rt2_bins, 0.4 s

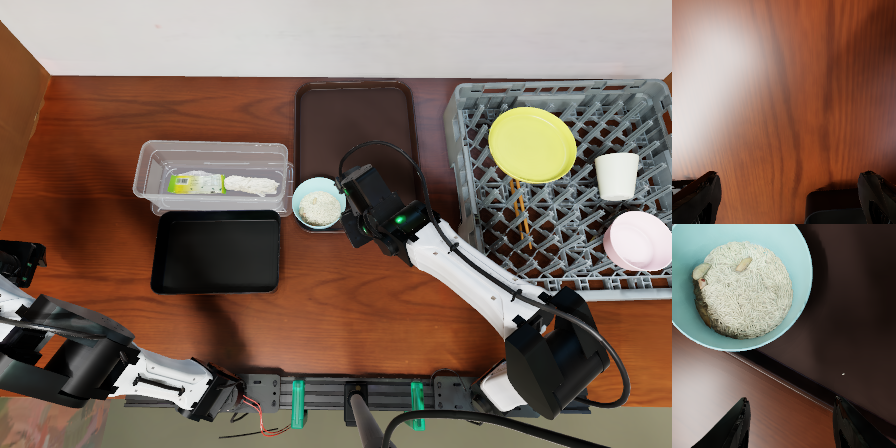R 335 -2 117, 42 25 -87, 52 -86 0, 38. L 183 572 183, 0 12 -99, 100 -8 -1, 65. Camera 38 35 903, 34 1 -94, 1 -100 -1

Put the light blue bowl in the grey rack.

0 124 165 121 112 125 175 133 128 128 128 128 128 128 72
